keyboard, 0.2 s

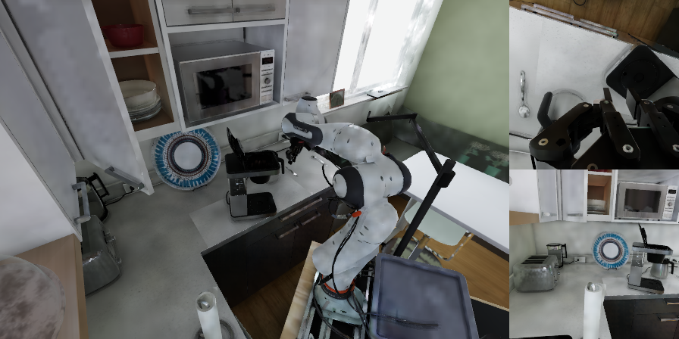R 193 704 1019, -11 99 8, -66 -1 -75, 25. Camera 1208, 0 60 80, 100 0 0

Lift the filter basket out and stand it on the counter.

> a33 r34 w4 k1 q3 l2 x1
